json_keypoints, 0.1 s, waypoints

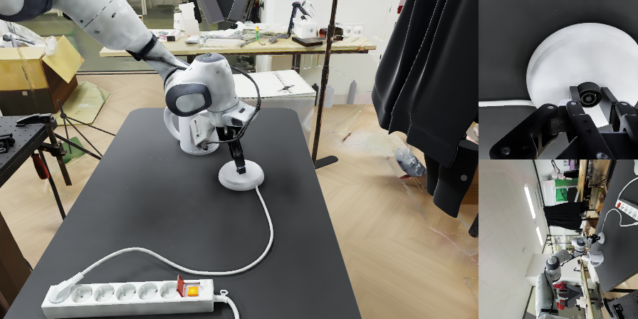R 760 141 37, 22 4 -97, -18 98 0, 28. Camera 742 -710 624, 1 84 -55, 100 -2 0
{"arm": {"points": [733.7, 136.0, 154.4, 764.2, 117.2, 37.3, 755.6, 164.8, 37.4]}}

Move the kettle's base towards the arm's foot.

{"arm": {"points": [732.5, 135.9, 160.5, 759.7, 131.0, 43.3, 756.1, 151.0, 43.4]}}
